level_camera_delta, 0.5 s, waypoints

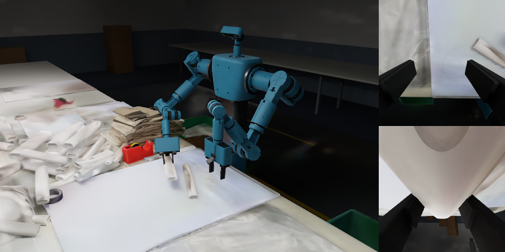R -121 870 1737, 8 82 -56, 99 0 15, 40. L 127 730 1370, 0 100 1, -57 0 82, 72. Camera 951, 0 34 94, 100 0 0

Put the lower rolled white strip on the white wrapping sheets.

R500552500500500500489 L498499501
